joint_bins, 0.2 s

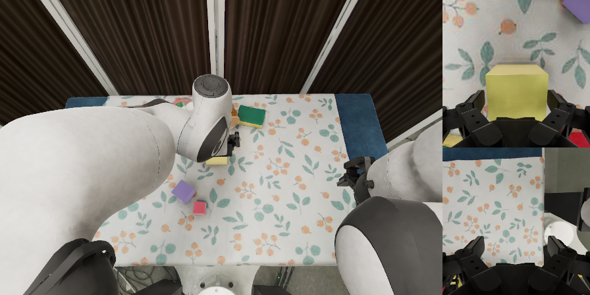R joints 0 -41 1 -155 0 113 45, 326 -245 306, -1 -1 -100, -100 -2 1, 85. L joints -24 28 1 -119 -1 147 110, 540 25 56, 0 0 -100, -6 100 0, 84. Camera 242 -17 773, 39 3 -92, 5 -100 -2

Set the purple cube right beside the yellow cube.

128 128 128 128 128 128 128 255 126 115 130 125 127 118 118 254
